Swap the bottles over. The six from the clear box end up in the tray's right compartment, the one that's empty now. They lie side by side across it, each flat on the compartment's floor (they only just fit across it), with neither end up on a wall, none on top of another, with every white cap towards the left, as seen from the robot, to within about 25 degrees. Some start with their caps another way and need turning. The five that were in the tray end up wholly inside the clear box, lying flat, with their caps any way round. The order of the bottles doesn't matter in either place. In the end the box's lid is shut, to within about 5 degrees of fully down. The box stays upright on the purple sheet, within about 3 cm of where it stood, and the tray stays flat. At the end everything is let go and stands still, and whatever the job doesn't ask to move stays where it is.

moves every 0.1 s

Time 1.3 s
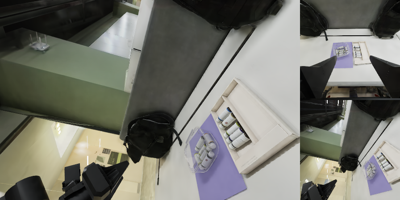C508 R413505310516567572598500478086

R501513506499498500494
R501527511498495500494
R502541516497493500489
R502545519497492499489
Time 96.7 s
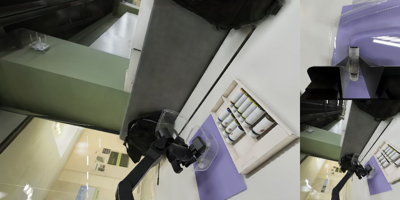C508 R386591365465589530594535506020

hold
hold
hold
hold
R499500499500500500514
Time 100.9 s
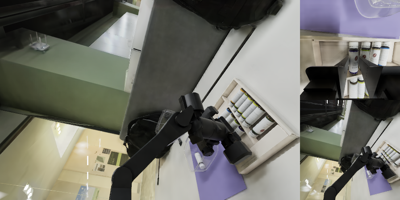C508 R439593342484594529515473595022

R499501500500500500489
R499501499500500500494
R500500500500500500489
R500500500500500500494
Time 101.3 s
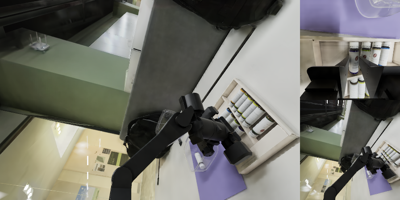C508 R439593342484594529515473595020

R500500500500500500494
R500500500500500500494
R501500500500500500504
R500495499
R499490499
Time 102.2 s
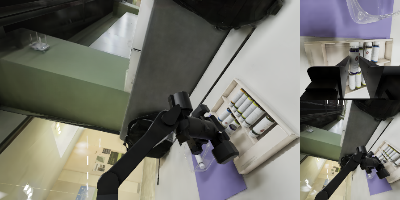C508 R437582343488595528525475594020

R475468521496538499500
R470471524497543499500
R465479525500546497500
R461485525502547496500
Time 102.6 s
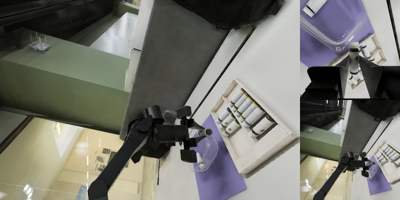C508 R425572354509596525573476564020

R460498522505544496500
R461505520507542496500
R469512516509534497500
R475516512509528498500
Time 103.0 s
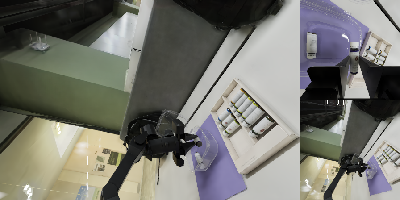C508 R411576363529593522593467517020

R487512508506516499500
R495504504503508499500
hold
hold
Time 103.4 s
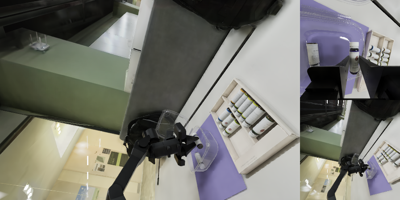C508 R409578364533592523593465505020

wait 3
R499502500
R499505500500500501500
R499512500
R501516500
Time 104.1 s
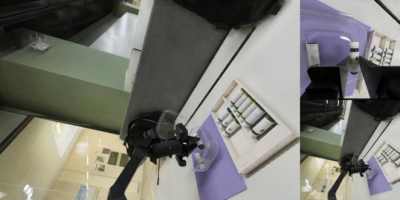C508 R408581364532592523594466505020

R504522501
R506524501
R504522500
R502518500
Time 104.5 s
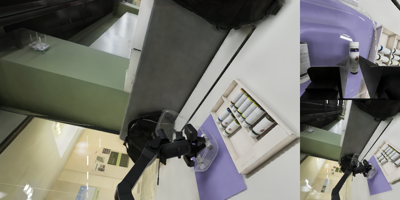C508 R410589364533592522594466505020

R501512500
R500508500
R500504500
hold
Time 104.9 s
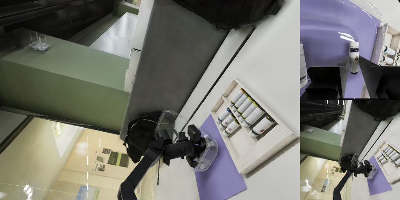C508 R410592364532592522594466505020

hold
hold
hold
R500500500500500500514
R500500500500500500510
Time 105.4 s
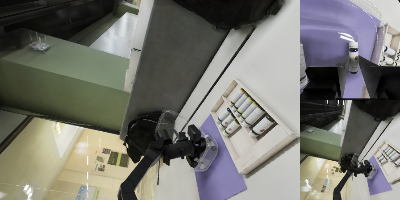C508 R410592364532592522594466505023

R500496499500500500506
R500491499500500500495
R498483499
R496478499
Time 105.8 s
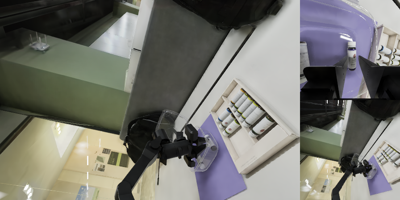C508 R410588364532592522594466505027

R495471499
R494466499
R503469495497489501500
R512475490493478502500
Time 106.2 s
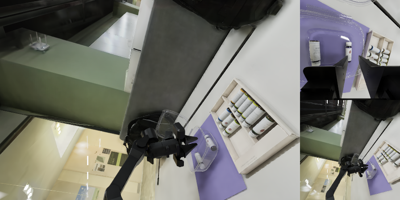C508 R409577363531592523594466509027

R526487486491466503500
R534494485492461504500
R543501484494457503500
R545506484496455503500
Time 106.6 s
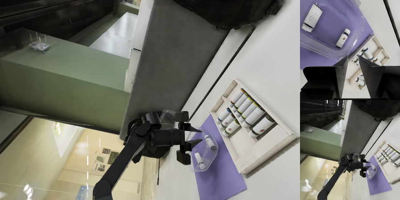C508 R423574356509597524573477564027

R545513485499456503505
R544517485502457502505
R537518487503465502500
R530517489503471501500
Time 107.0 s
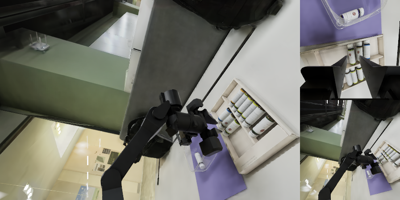C508 R439580348490596527531477592031

R517509495502483501500
R507504498501492500500
hold
hold
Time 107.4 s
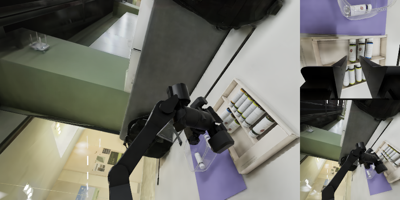C508 R442582347486595527521476595031

hold
hold
R500502502498500501500
R500504504496500501500
R497511505
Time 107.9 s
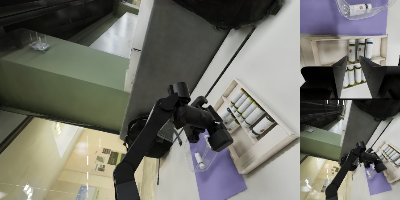C508 R442583348485596525521479596031

R495518504
R496523505
R497522504
R499515503
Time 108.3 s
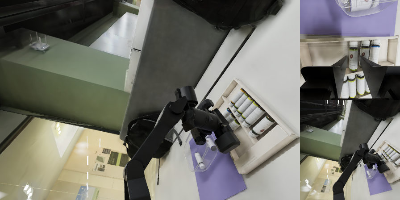C508 R440591349485596524521479596031

R500510502
R501504501
R500502500
R500501500500500500494
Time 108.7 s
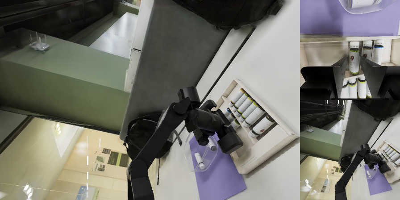C508 R440593350485596524521479596030

R500501500500500500494
R500500500500500500489
R500500500500500500489
R500500500500500500494
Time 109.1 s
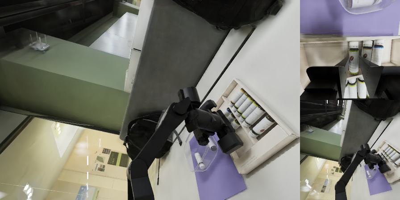C508 R440593350485596524521479596021

R500500500500500500489
R500500500500500500494
R500500500500500500494
R500495499500500500494
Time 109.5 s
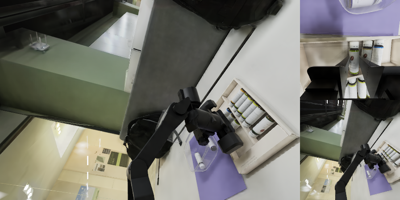C508 R440593350485596524521479596020

R500490498500500500504
R500482497
R500476497
R486468501499513505500
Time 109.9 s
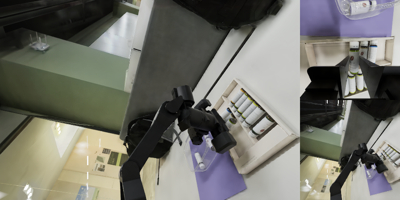C508 R440585349484596524523480595020

R473462506497526510500
R456467510495536513500
R449471512494540513500
R441485513492542512500
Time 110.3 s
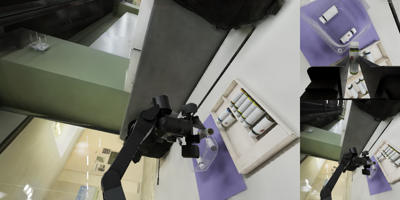C508 R424573355483595525568494573020

R438494513491542510500
R436505510492541508500
R437511508493540507500
R447514504494533505500
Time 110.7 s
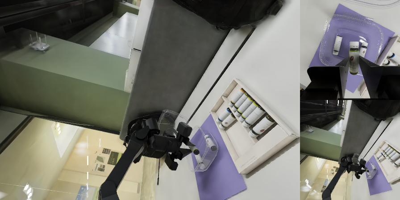C508 R400575360487597522596507526020

R457512503495527504500
R476508501497515502500
R489504500499507501500
hold
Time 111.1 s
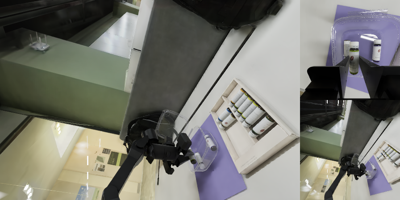C508 R391578361490597520599509506020

hold
hold
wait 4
R500510501
R500519502500501499500
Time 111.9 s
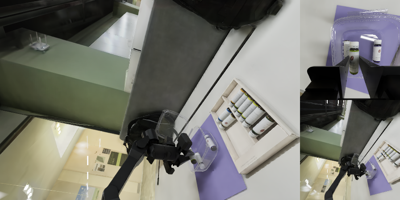C508 R391580361490597521599509506020

R500525501
R499526501
R500522501
R501518501
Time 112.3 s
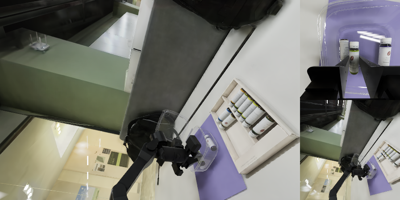C508 R391589361491597520600508505020

R500512500
R500508500
R500505500
hold
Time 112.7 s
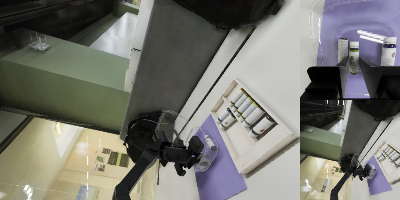C508 R391592361491597521600508505020

hold
hold
hold
R500500500500500500514
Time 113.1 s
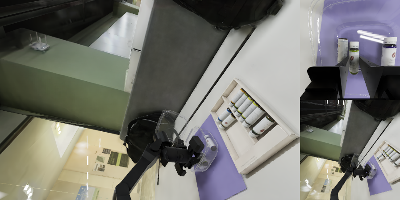C508 R391592361491597521600508505021

R500501500500500500509
R500496499500500500506
R500491499
R500483500
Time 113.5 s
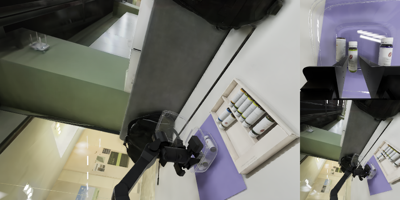C508 R391590361491598520600508505028

R500477500
R500470499
R500466499
R518470499502489497500
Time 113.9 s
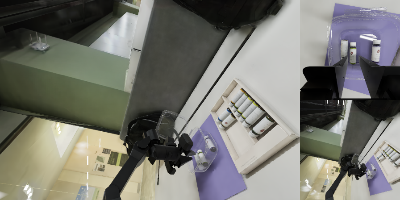C508 R392579361491597521599508507028

R537478498504478495500
R555486497506468492500
R561491497508463490500
R564497497509459489500
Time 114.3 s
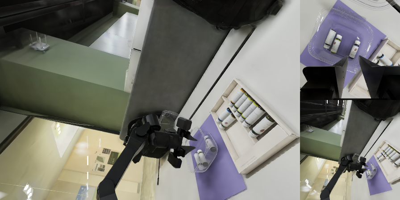C508 R409574359490597524590499543028

R566502497509458488500
R564509497509459486505
R560515498509461486505
R548517498508467488500
